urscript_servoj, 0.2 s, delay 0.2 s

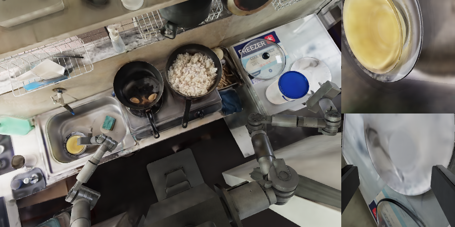R joints 143 -68 -6 -108 -14 95 32, 307 -939 369, 49 -58 -65, -42 49 -76, 50. L joints -118 -74 149 -84 0 108 -30, 535 465 109, 18 59 -79, -24 -75 -62, 80. Camera 276 -40 1353, 19 -7 -98, -36 -93 0
servoj([2.4955, -1.1784, -0.0988, -1.8843, -0.2455, 1.6575, 0.5604]) # right
rq_move(94) # right
servoj([-2.0577, -1.2998, 2.6048, -1.4580, 0.0068, 1.8817, -0.5305]) # left
rq_move(1) # left

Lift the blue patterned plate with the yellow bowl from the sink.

servoj([-2.0473, -1.3122, 2.6105, -1.4180, 0.0215, 1.8504, -0.5405]) # left
rq_move(189) # left
